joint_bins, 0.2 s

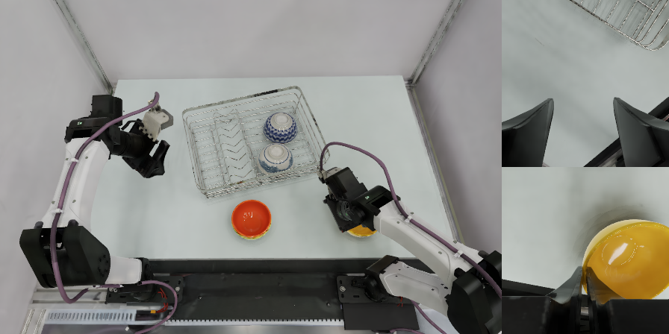R joints 31 60 35 -45 10 6, 171 -233 62, 38 2 -93, 38 -92 14, 5. L joints 3 79 75 -63 24 42, 288 278 197, 39 -39 -84, -70 -72 1, 65. Camera -176 -5 945, 51 3 -86, 1 -100 -3

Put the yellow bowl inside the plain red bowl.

130 127 138 116 128 129 0 128 128 128 128 128 128 193
